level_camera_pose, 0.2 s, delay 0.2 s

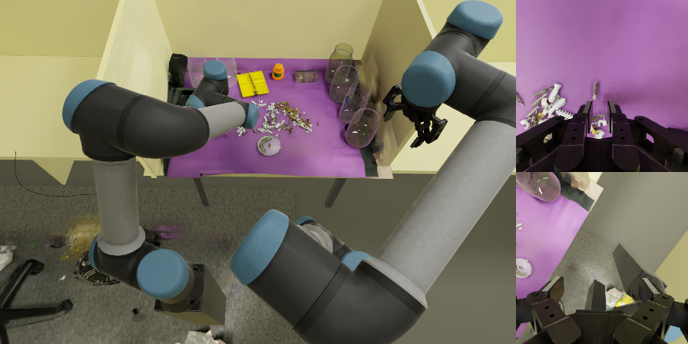R 350 592 448, -1 100 -3, 51 -2 -86, 85. L -132 969 758, 0 100 1, -99 0 -11, 19. Camera 1017, 1 87 49, 100 -1 0
R588648362499600497551498414085 L467742439500600501401500489019

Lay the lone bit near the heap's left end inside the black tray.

L469743436500600499400500499018
